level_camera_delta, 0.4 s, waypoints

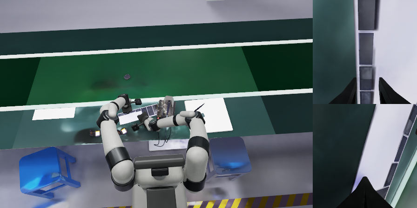R -121 1258 602, -43 73 53, -46 -69 56, 0. L -216 1237 644, 1 100 1, 30 1 -95, 25. Camera 1268, -1 87 49, 100 1 0

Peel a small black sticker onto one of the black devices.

R504506496498501499500 L502510498499501500499
